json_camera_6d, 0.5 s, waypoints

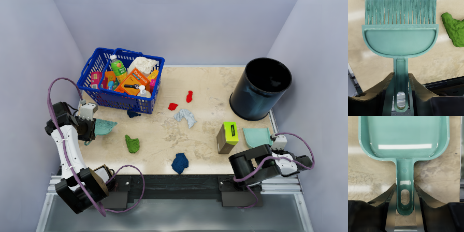R 447 195 964, -1 -29 96, 100 1 1, 26. L -379 90 887, 9 7 99, 98 19 -10, 21. Camera 978, 1 -48 -88
{"right": {"position": [0.447, 0.195, 0.964], "rotation": [0.009, -0.955, -0.295, 1.000, 0.006, 0.008], "gripper": 0.026}, "left": {"position": [-0.379, 0.090, 0.887], "rotation": [0.195, -0.980, 0.048, 0.977, 0.189, -0.104], "gripper": 0.021}}

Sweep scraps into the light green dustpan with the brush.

{"right": {"position": [0.446, 0.192, 0.963], "rotation": [-0.002, -0.949, -0.314, 1.000, -0.006, 0.012], "gripper": 0.000}, "left": {"position": [-0.379, 0.090, 0.887], "rotation": [0.195, -0.980, 0.048, 0.977, 0.189, -0.103], "gripper": 0.000}}
